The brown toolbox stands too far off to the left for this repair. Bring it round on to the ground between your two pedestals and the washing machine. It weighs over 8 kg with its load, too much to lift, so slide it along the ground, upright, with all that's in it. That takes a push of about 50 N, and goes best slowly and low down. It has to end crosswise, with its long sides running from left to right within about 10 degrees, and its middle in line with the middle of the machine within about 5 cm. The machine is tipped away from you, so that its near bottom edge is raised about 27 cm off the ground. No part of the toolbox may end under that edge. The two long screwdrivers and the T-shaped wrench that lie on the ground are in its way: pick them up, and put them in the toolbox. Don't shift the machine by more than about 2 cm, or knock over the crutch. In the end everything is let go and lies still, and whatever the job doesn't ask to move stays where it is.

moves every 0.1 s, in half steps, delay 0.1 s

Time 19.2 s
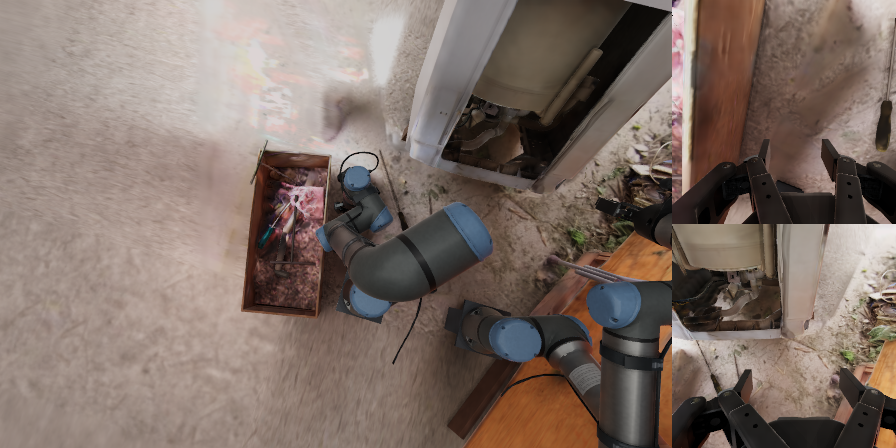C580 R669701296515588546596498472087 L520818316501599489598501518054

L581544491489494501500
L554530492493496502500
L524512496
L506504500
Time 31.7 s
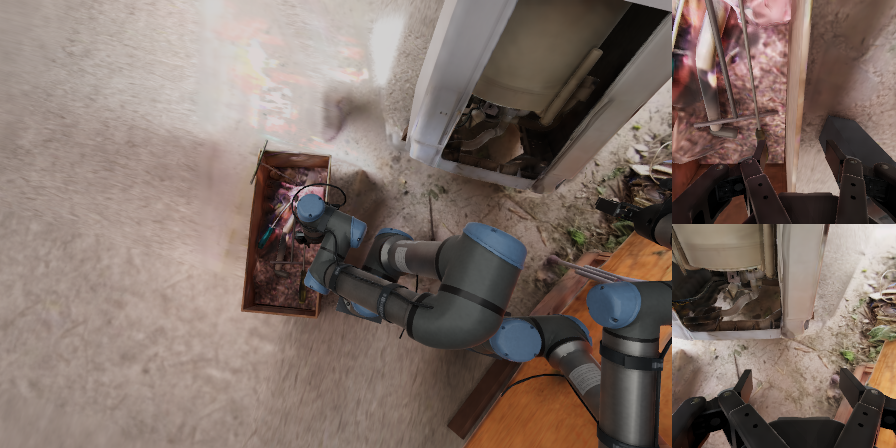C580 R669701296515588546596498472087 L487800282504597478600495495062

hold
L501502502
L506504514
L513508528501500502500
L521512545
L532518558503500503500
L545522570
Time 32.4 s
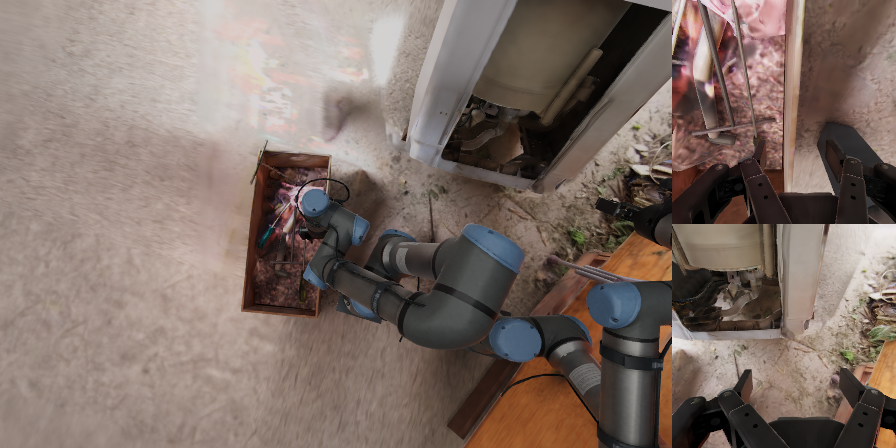C580 R669701296515588546596498472087 L490802288503598478600496495062

L561528579505500504500
L576532585
L595538586506500502500
L612542585
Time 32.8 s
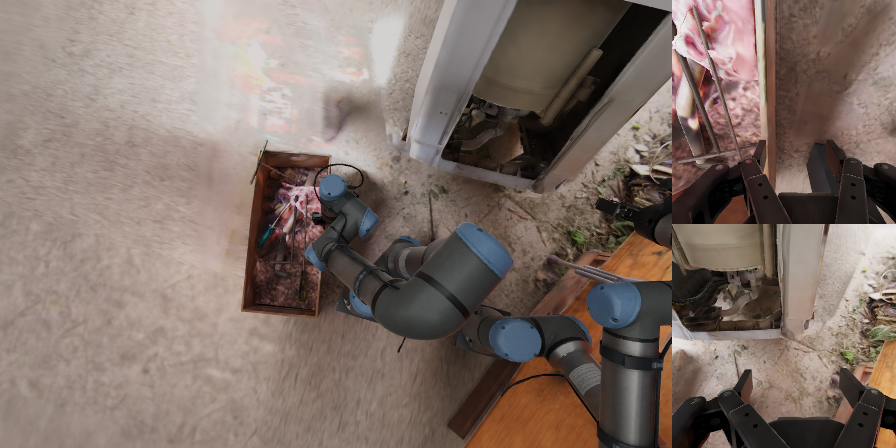C580 R669701296515588546596498472087 L502807302501598481600498495062

L631550575
L646554565
L663558549502498499500
L674562531
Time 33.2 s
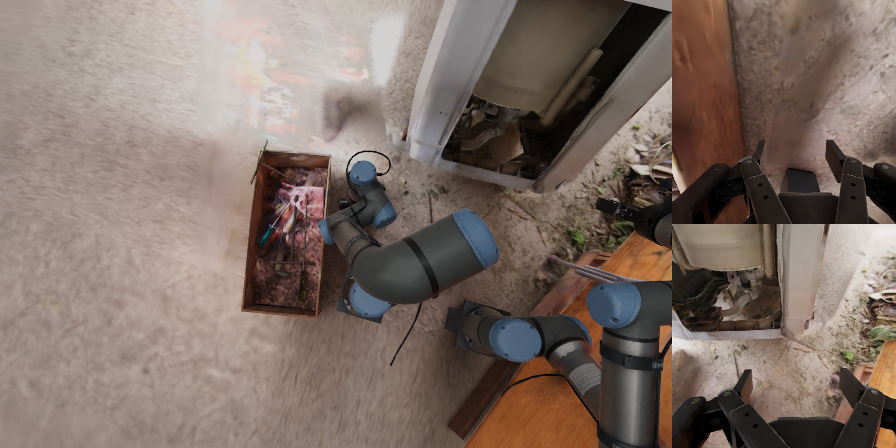C580 R669701296515588546596498472087 L526816315502598482600497495062

L682566509501498498500
L684568486496500499500
L680568464
L673568444496500501500
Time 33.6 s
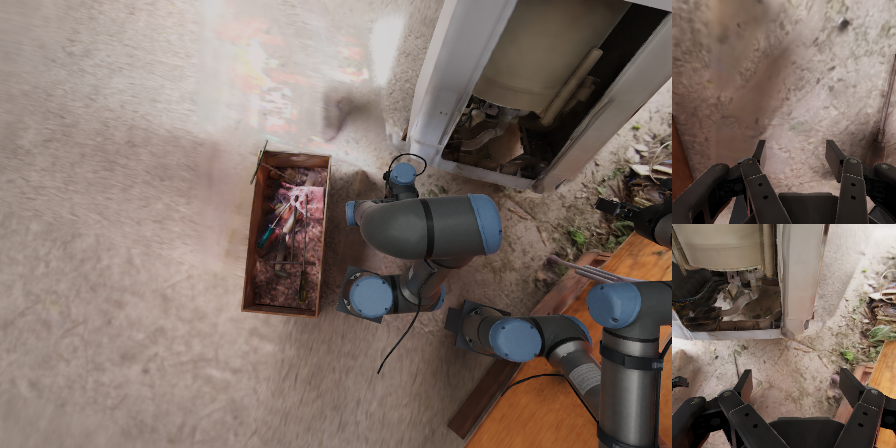C580 R669701296515588546596498472087 L559828316503598481600496496062

L661570426496498501500
L647566412493498502500
L628564403493498502500
L610558402495500503500
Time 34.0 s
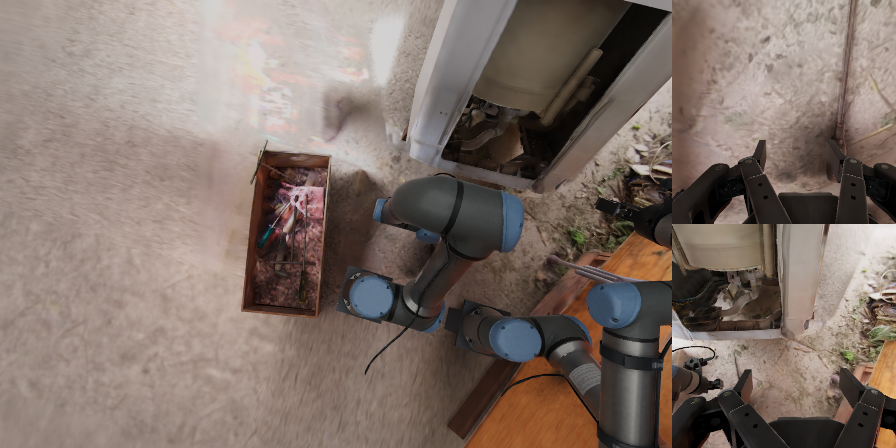C580 R669701296515588546596498472087 L587840302502598478600497497062

L591552405495500503500
L572544412
L554536426495500503500
L537528442
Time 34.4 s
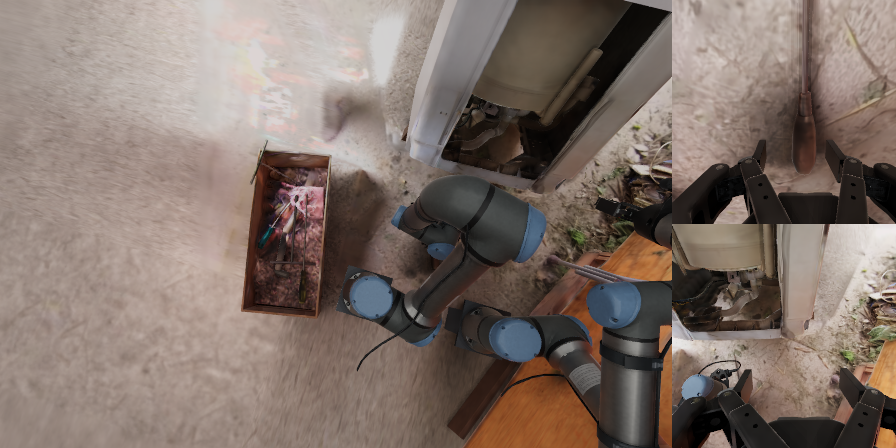C580 R669701296515588546596498472087 L603849285500597475600499497062

L522516465
L511508484
L503502497
hold
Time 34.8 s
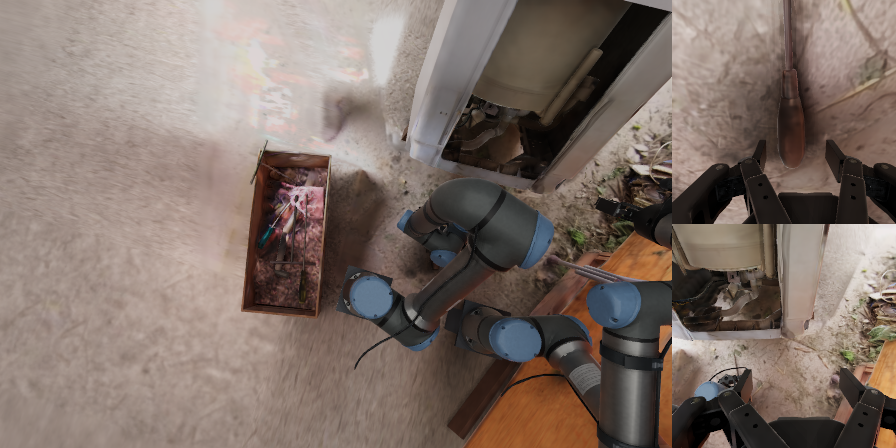C580 R669701296515588546596498472087 L607852279500597474600499497062

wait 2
L498510499499496502500
L497520497499492502500
L497530495500492500500
L499530496500494500500
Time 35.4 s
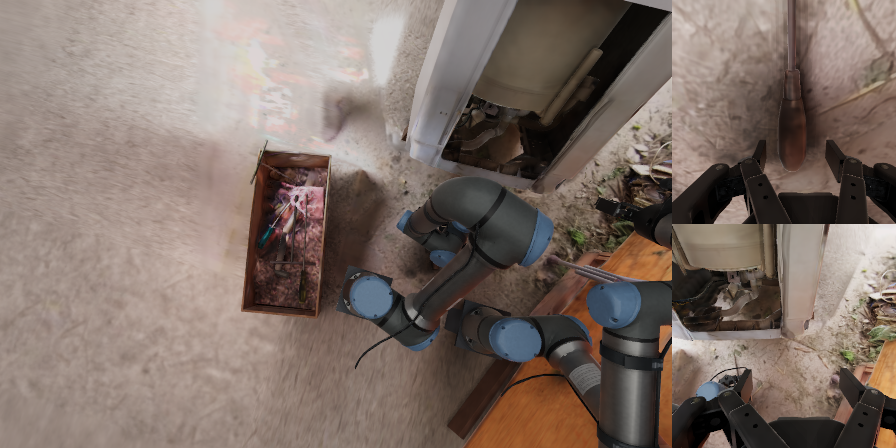C580 R669701296515588546596498472087 L607854279499596474600500499062

L499520498
L498518499
L498518499
L498520499
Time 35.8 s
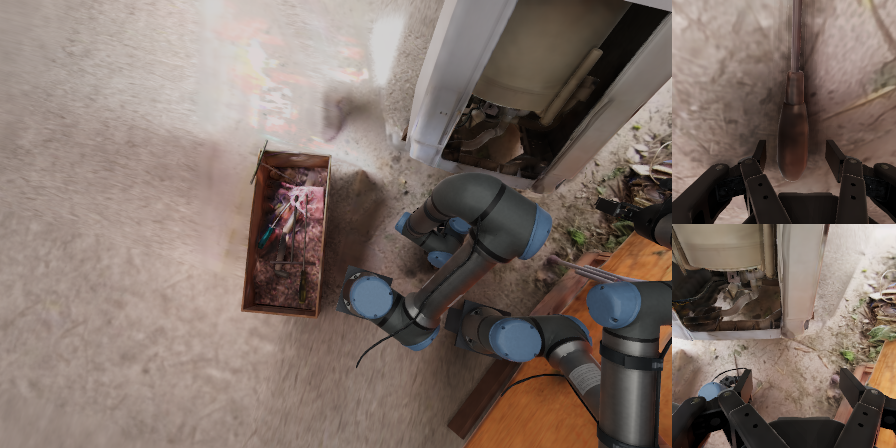C580 R669701296515588546596498472087 L607858278500596474600500501062

L500516500
L499516502
L499518502
L500514500
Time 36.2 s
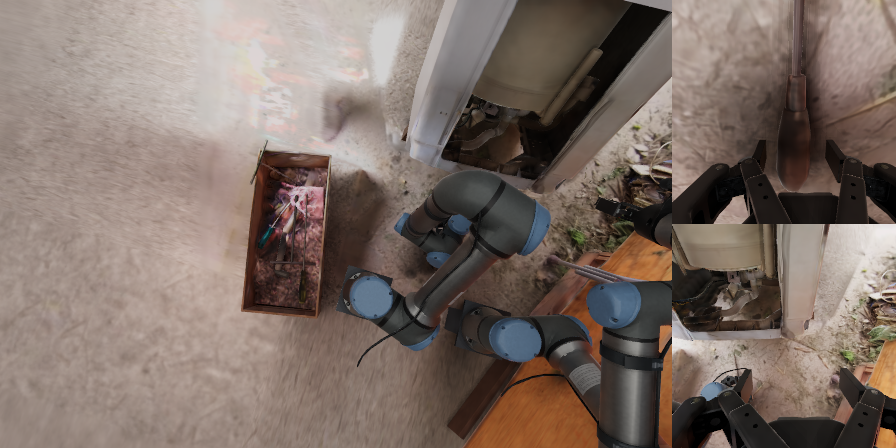C580 R669701296515588546596498472087 L607861278500596474600500501062

L500508500500500500460
L500506500500500500460
L500504500500500500460
L500502500500500500460
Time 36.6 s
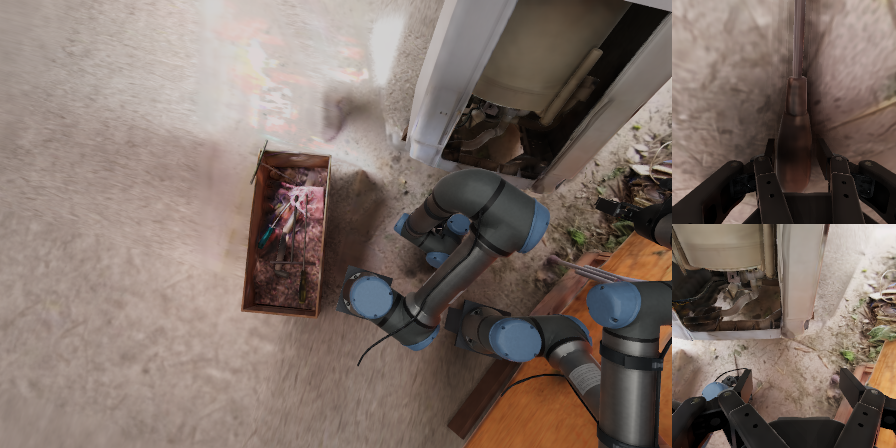C580 R669701296515588546596498472087 L607863278500596474600500501045

L498496501500500500464
L498498501500500500464
L498486501500500500464
L500476500
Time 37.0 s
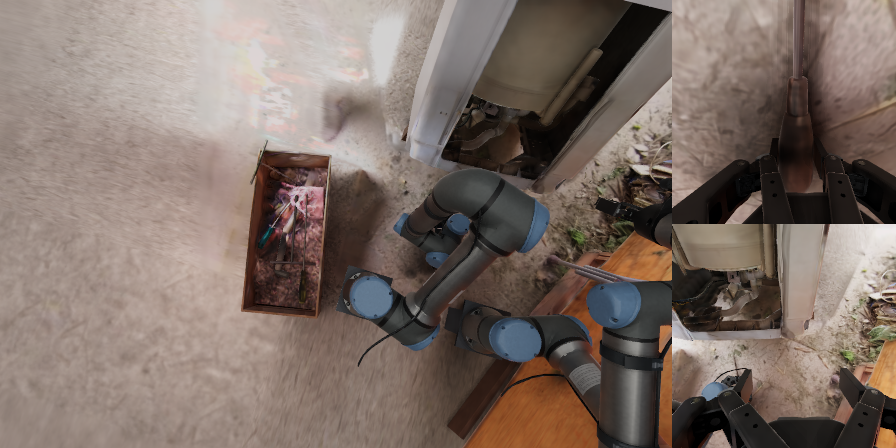C580 R669701296515588546596498472087 L606863278500596474600500501036

L500466500
L500466500
L500478500
L500490500
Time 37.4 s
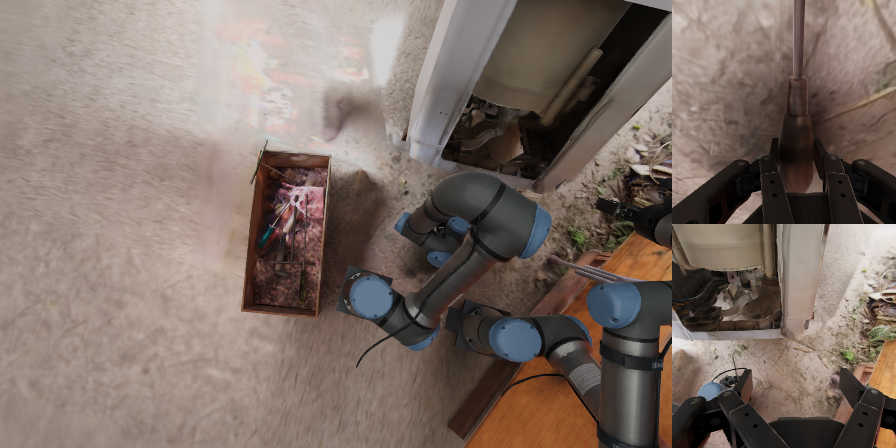C580 R669701296515588546596498472087 L606858278500596474600500501036

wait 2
L496496505
L488488520502500499490
L476478543
L461466566505500497490
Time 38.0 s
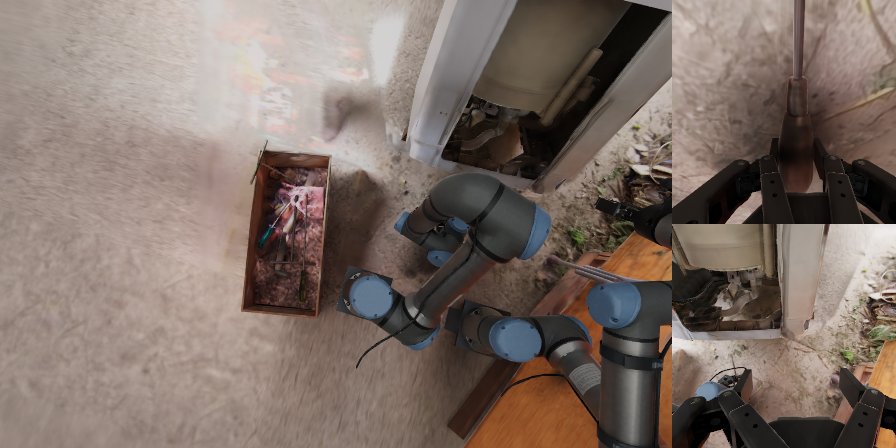C580 R669701296515588546596498472087 L605856280501597474600500501036

L446456585
L426446596505500497490
L405438603507500498490
L385430603507500498490
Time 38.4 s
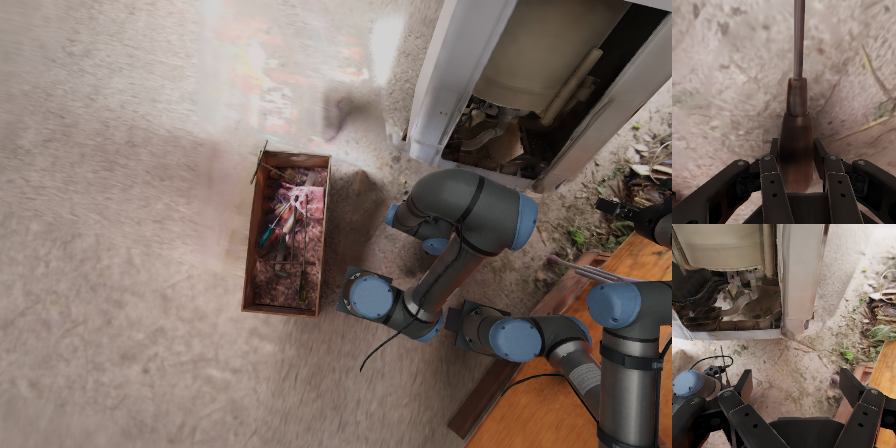C580 R669701296515588546596498472087 L595848295502597477600498501036

L365424600507502498490
L347422589506502500490
L333420572506502500490
L322418553506500502490
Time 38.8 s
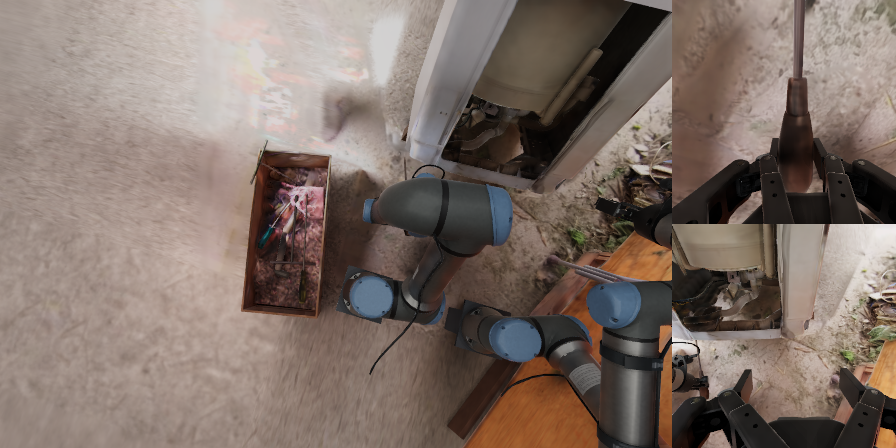C580 R669701296515588546596498472087 L574836311503598480600497500036

L315418530
L314422505503500503490
L318426481501502504490
L327430459
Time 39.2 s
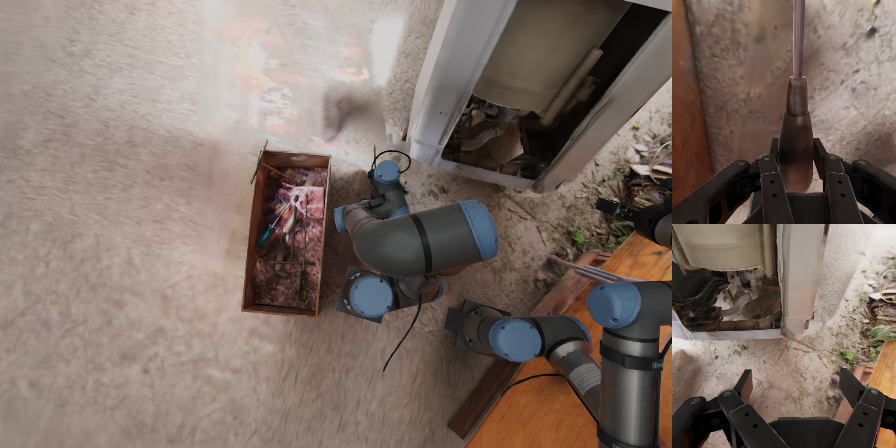C580 R669701296515588546596498472087 L537820317502599483600498500036

L342434440497502503490
L359440426
L378446415496500501490
L396452409494500500490
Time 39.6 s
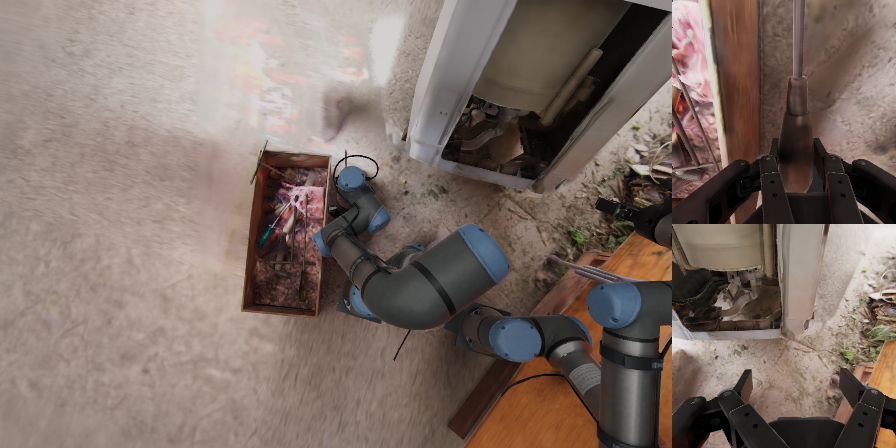C580 R669701296515588546596498472087 L509808306500598482600500499036

L415458408494500500490
L433466413494502498490
L449472420495500496490
L463478430
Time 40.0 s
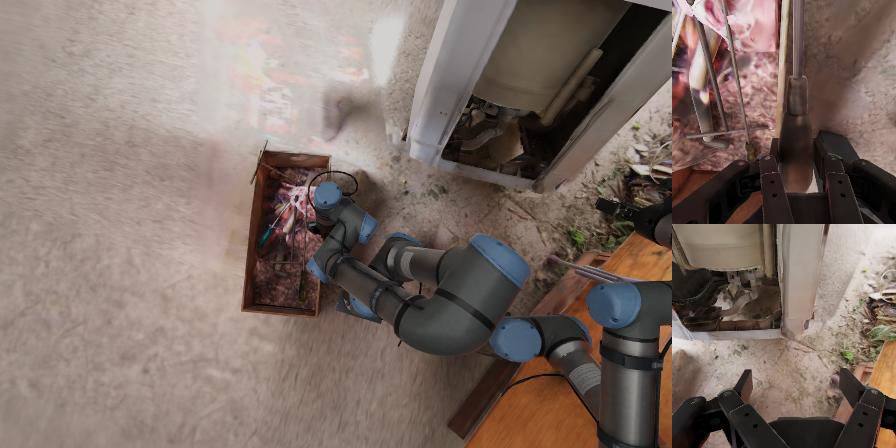C580 R669701296515588546596498472087 L494801290500598478600500499036

L474482443
L483488458498500499490
L490492475
L497498487
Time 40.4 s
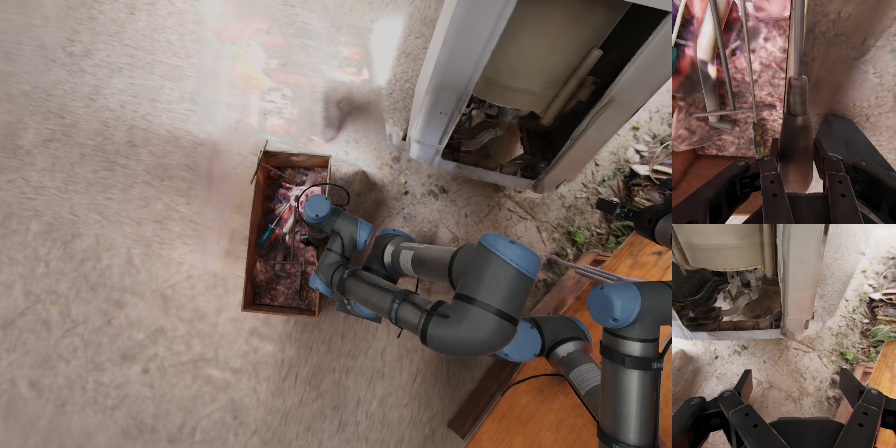C580 R669701296515588546596498472087 L489798281501597477600499499036

L501500496
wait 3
L492504498
L472514495501502496490
L446530485502502492490
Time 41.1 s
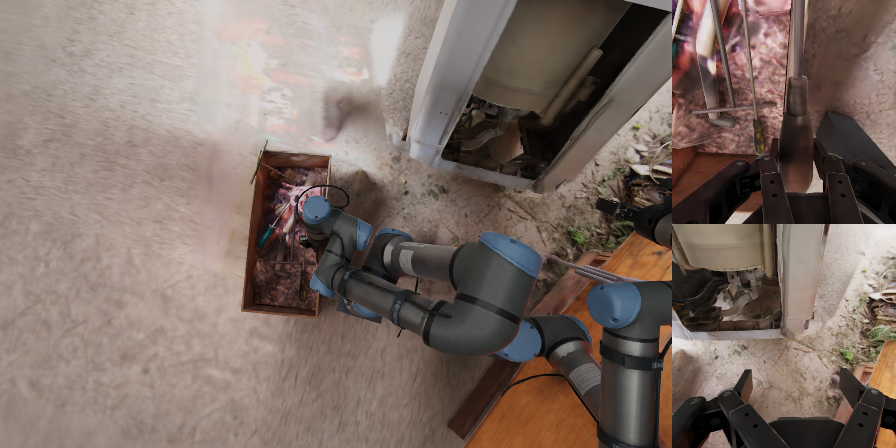C580 R669701296515588546596498472087 L488798279501597476600498499036

L422546474506504487490
L405562459508504486490
L397576443510504486490
L400586425512504487490
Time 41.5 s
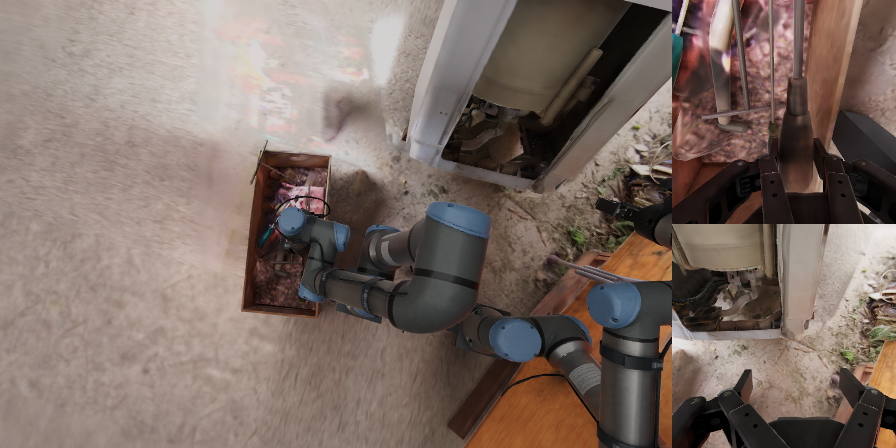C580 R669701296515588546596498472087 L477805275507597479600492497036

L410592411514504487490
L427594403515506490490
L445592406515504492490
L463580415512504495490
